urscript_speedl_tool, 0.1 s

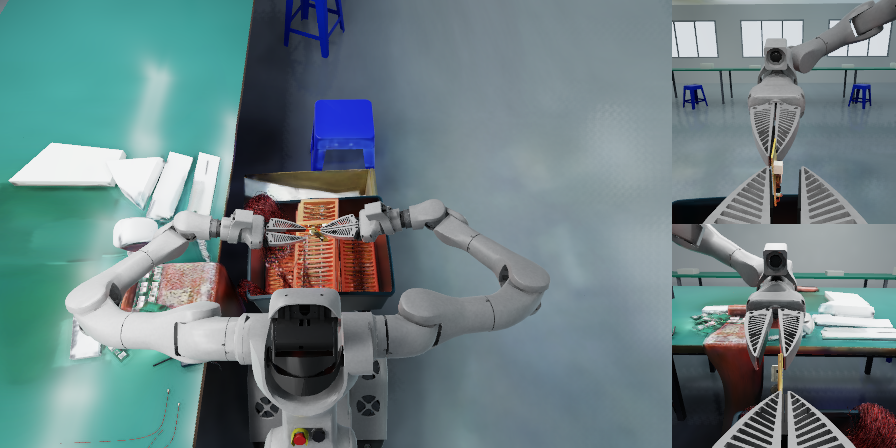R -17 1095 568, -96 29 -2, -2 0 100, 1. L -90 1084 551, 98 18 2, 2 1 -100, 23. Camera 1203, 1 88 48, 100 -2 0

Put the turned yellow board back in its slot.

speedl(in_tool([0.069, -0.076, -0.041, 0.01, 0.66, 0.00]), a=5) # right
rq_move(255) # right
speedl(in_tool([0.052, 0.059, 0.032, 0.00, 0.31, -0.03]), a=5) # left
rq_move(205) # left
